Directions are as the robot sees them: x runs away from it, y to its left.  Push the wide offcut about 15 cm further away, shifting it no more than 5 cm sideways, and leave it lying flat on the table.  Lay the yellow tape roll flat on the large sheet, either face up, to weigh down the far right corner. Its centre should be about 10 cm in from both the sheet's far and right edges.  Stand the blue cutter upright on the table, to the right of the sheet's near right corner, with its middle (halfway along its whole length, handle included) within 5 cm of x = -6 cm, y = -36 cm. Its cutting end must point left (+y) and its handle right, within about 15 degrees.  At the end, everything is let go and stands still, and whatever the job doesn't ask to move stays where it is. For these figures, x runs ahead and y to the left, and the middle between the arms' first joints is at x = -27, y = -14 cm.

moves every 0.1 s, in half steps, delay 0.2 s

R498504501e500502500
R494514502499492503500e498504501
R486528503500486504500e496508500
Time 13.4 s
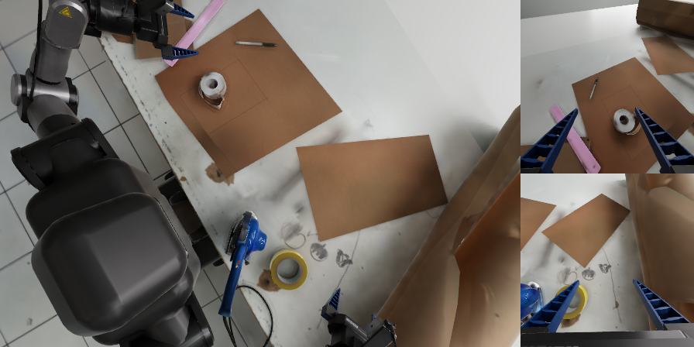C587 R561676178537582544580496439101e488646114 L456678357581557511514499401101e361671312

R481540505500480506500e493512498
R475552507502474506500e489518498
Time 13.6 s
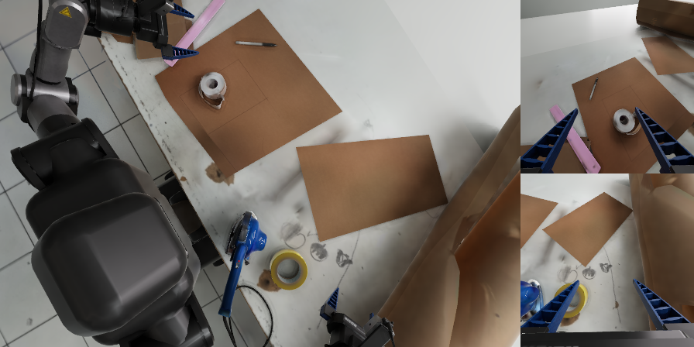C587 R560678179534582545583497444101e488647114 L456678357581557511514499401101e361671312

R469560507503472507500e487520499
R462566508505470507500e485522499
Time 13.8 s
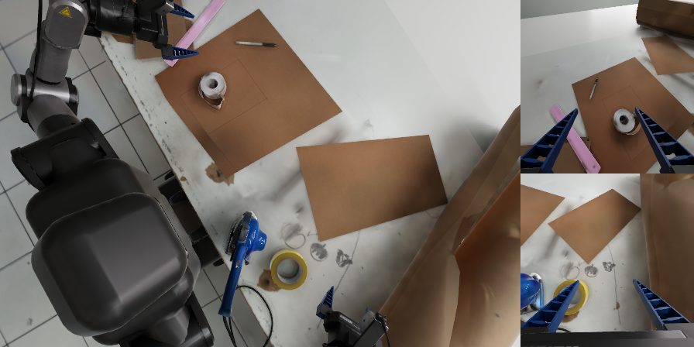C587 R558683180528582549588498453101e487648114 L456678357581557511514499401101e361671312

R461568510507468506500e485522499
R457568512510468505500e485524499
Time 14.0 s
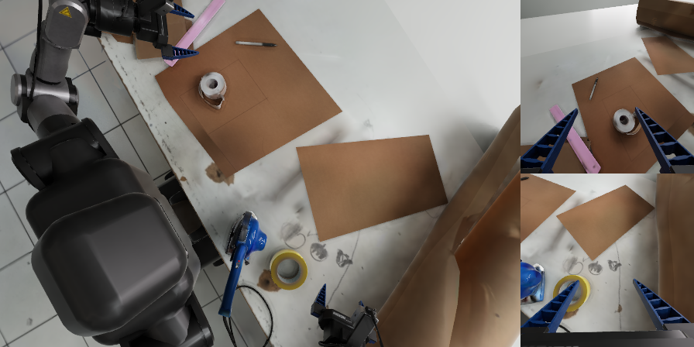C587 R554689181521582553593500463101e486650114 L456678357581557511514499401101e361671312

R455566512512468504500e483524500
R453564511514468503500e483524500
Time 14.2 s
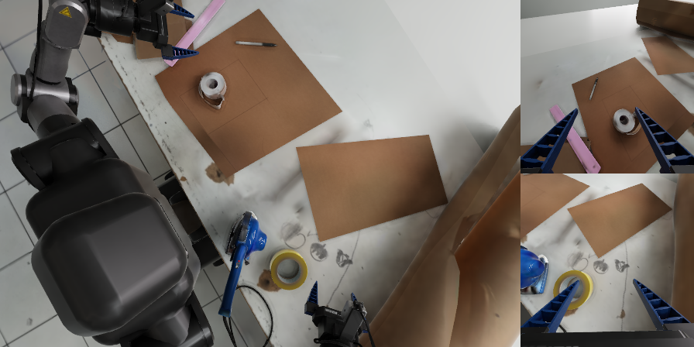C587 R550696182513581558597502476101e484653114 L456678357581557511514499401101e361671312

R455558512513472501500e484522502
R457552512515476501500e484520502
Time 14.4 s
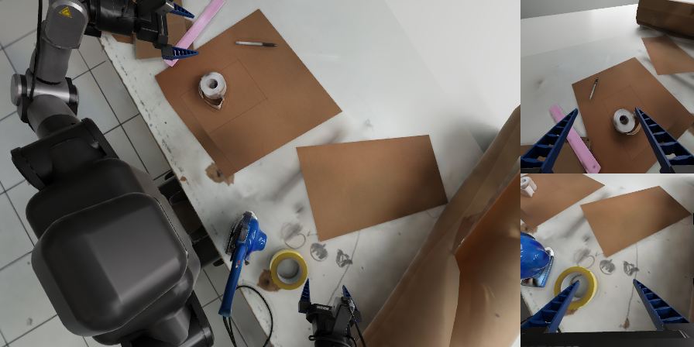C587 R545702184505578563599503488101e482655114 L456678357581557511514499401101e361671312

R462546512515478499500e485518501
R467542508513482500500e485516501
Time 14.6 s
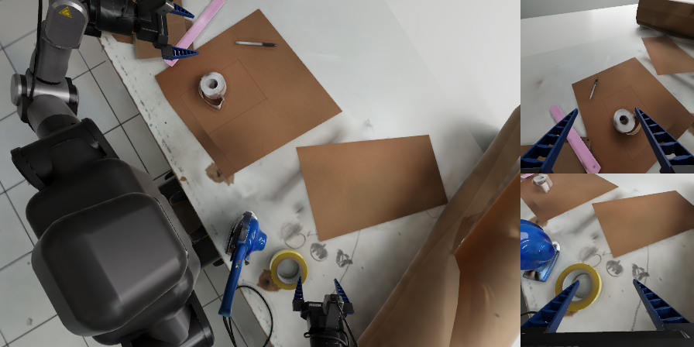C587 R541707185500574567600502498101e481657114 L456678357581557511514499401101e361671312

R471532509510486498500e487514500
R479524506508492499500e487510500
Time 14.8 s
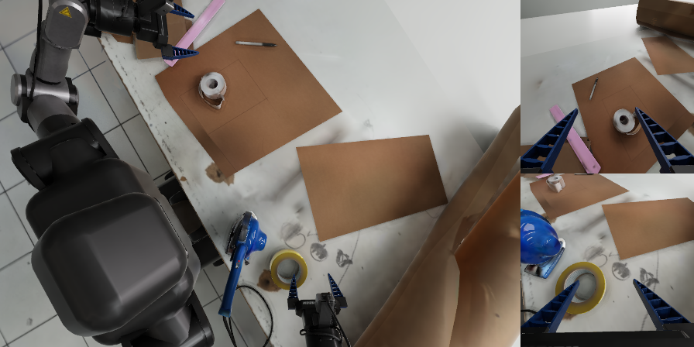C587 R538711186495571570600501506101e480659114 L456678357581557511514499401101e361671312

R486514503506496500500e491506499
R494508500e496504500
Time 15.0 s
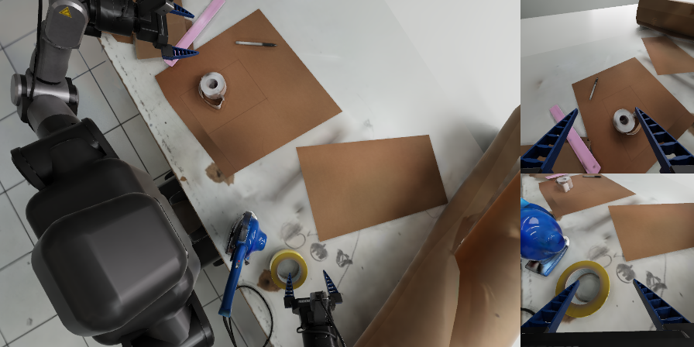C587 R536713187493569572600500509101e479660114 L456678357581557511514499401101e361671312

hold
hold
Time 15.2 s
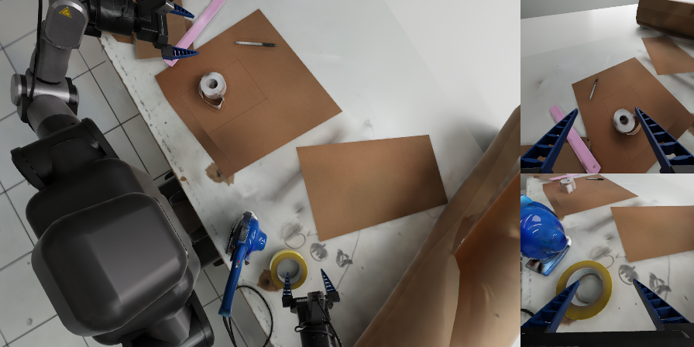C587 R535714187493568573600500510101e478660114 L456678357581557511514499401101e361671312

hold
hold
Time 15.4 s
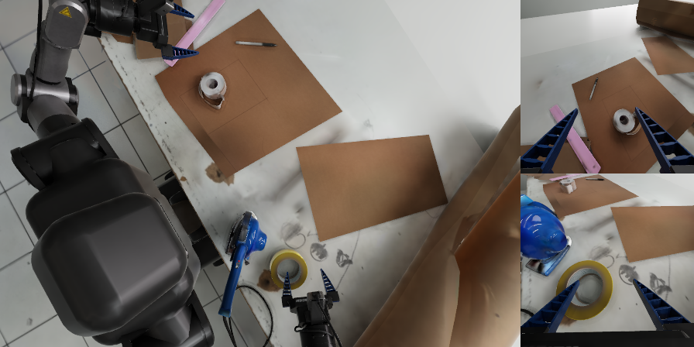C587 R535714187493568573600500510101e478660114 L456678357581557511514499401101e361671312

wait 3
R500510504500500500460
R500522511500500500460
R499526515500500500468
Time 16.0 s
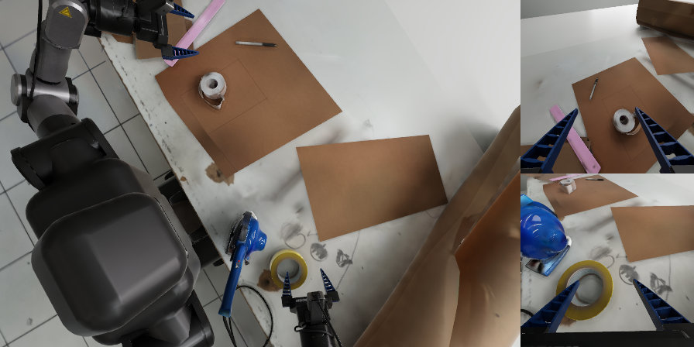C587 R535715187493568573600500509088e478661115 L456678357581557511514499401101e361671312

R499524515500500500487e508492499
R499514509e509484497
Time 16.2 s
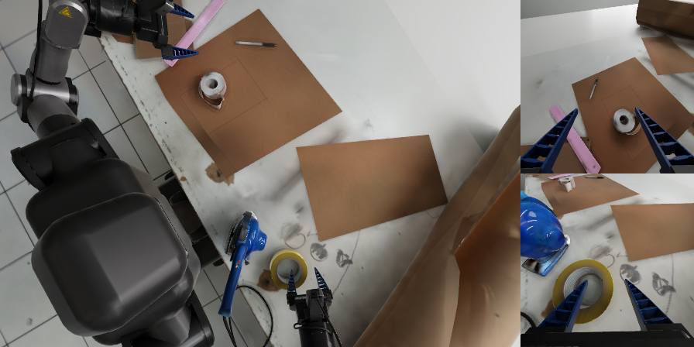C587 R535718188493568573600500509060e479661115 L456678357581557511514499401101e361671312

R497516503
R498520507
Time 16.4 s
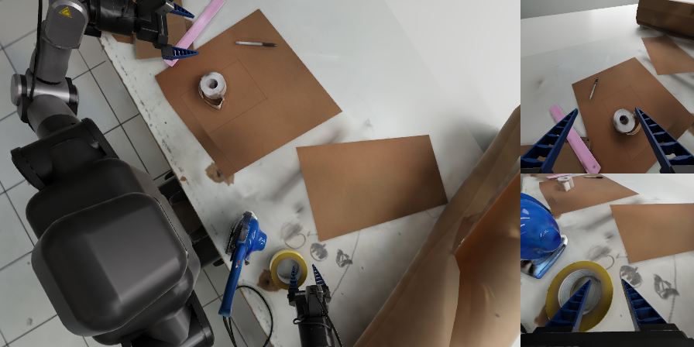C587 R535719190493568573600500509057e479661115 L456678357581557511514499401101e361671312

R499520509
R500516511
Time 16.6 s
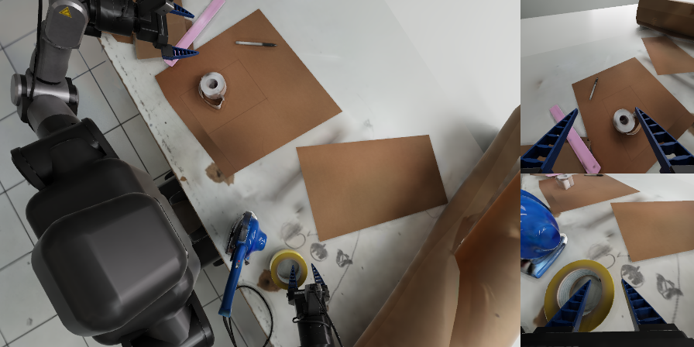C587 R535721190493568573600500509057e480661115 L456678357581557511514499401101e361671312

R501514508
R500510506
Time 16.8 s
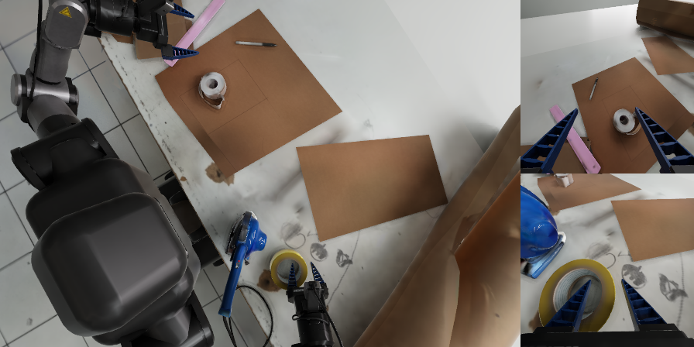C587 R534723191493568573600500509057e480661116 L456678357581557511514499401101e361671312

R501504504500500500460
R501500502500500500460
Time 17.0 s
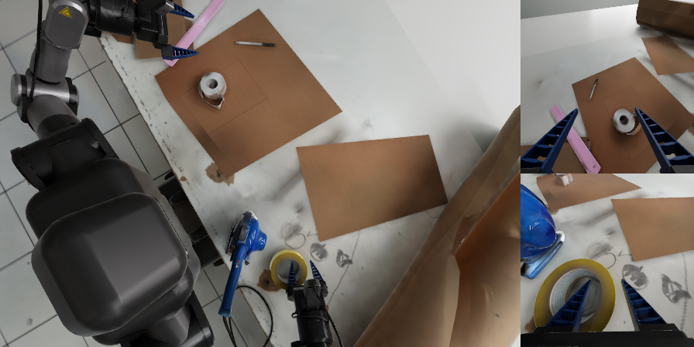C587 R534725191493568573600501509057e480662116 L456678357581557511514499401101e361671312

R503498501500500500460
R503498501500500500475
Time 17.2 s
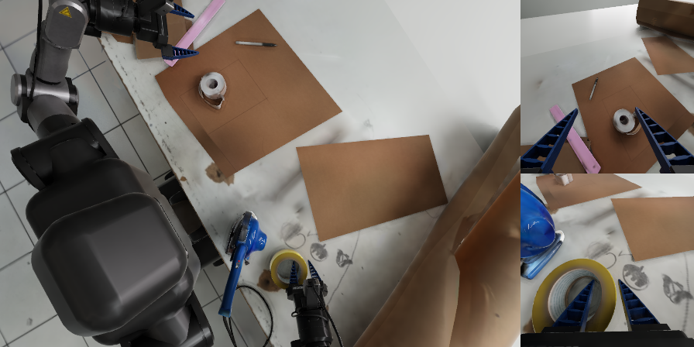C587 R534725192493568573600500509026e480662116 L456678357581557511514499401101e361671312

R503498501500500500475
R501498502500500500475
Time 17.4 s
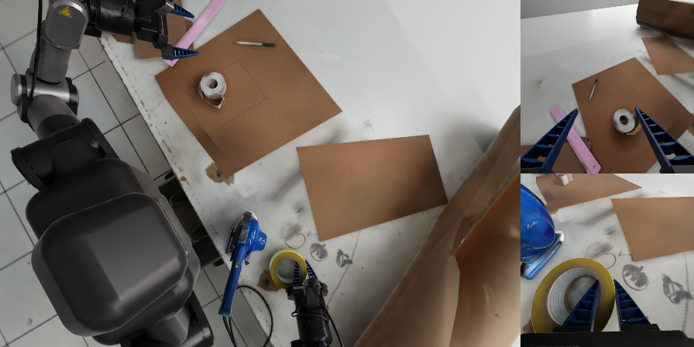C587 R534725192493568573600501509026e480662116 L456678357581557511514499401101e361671312

R500486500
R500476500
R500468500
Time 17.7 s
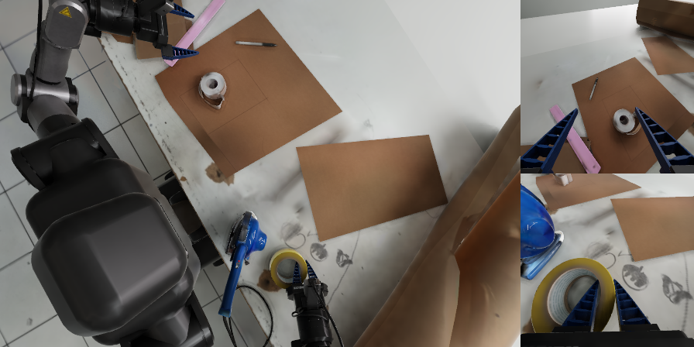C587 R535724192493568573600501509026e480662116 L456678357581557511514499401101e361671312

R500468500
R500470500
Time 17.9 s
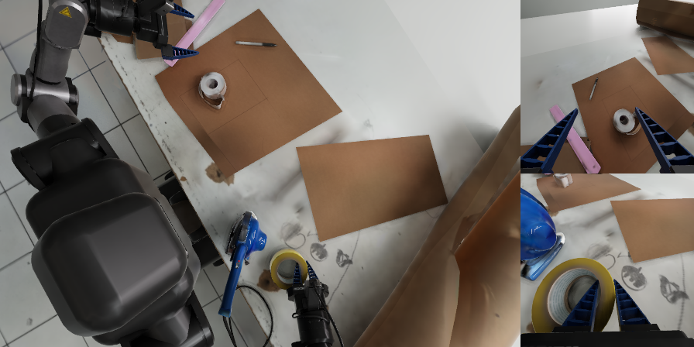C587 R535721192493568573600501509026e480661115 L456678357581557511514499401101e361671312

R500482500
R500494500
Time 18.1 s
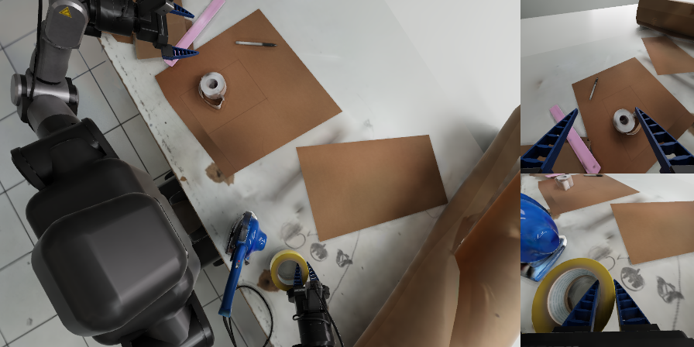C587 R535718192493568573600501509026e480659115 L456678357581557511514499401101e361671312

hold
hold
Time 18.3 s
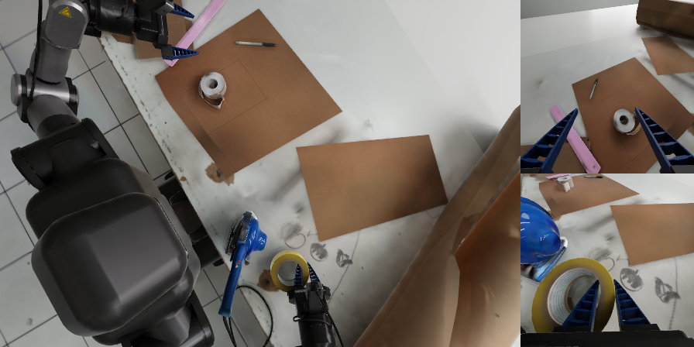C587 R535718192493568573600500509026e480659115 L456678357581557511514499401101e361671312

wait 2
R502498506e503502501
R508498516e509510507
R517496534503502501490e518522515
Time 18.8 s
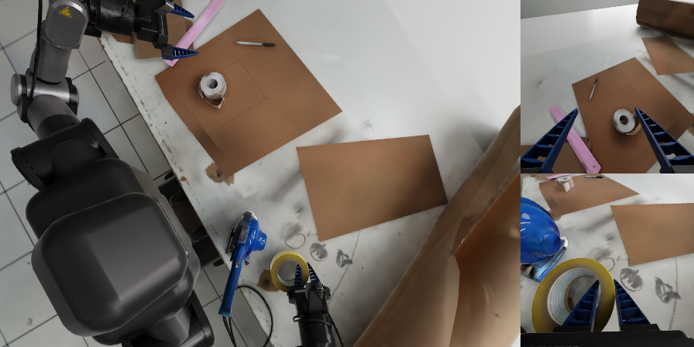C587 R535718192493568573600501509026e481659115 L456678357581557511514499401101e361671312

R526492552505506502490e528532524
R534488568506506504490e539540535
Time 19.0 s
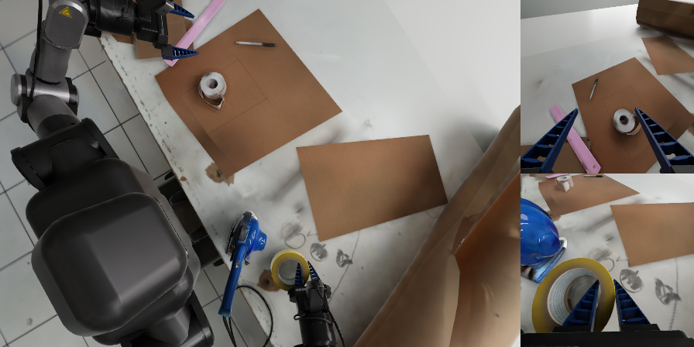C587 R536718194493568573600501508026e482661116 L456678357581557511514499401101e361671312

R538482586506504504490e549542546
R542472602505504502490e559540555
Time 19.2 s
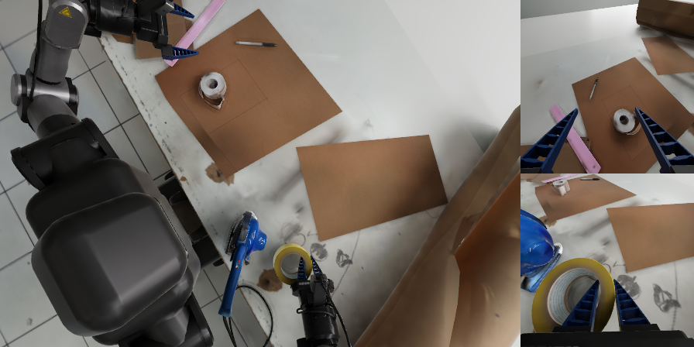C587 R539718200493568573600504505026e486664119 L456678357581557511514499401101e361671312

R543464614505504502490e564536564
R542454623507504502490e570530572
